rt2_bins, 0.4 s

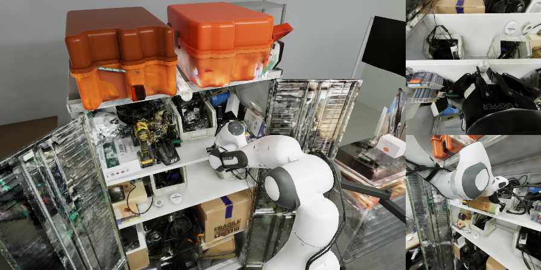R 682 -74 18, 60 -8 -80, 13 99 0, 26. Camera -259 491 868, 73 -38 -56, -46 -89 0

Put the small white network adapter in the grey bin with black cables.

0 144 133 183 125 96 126 255
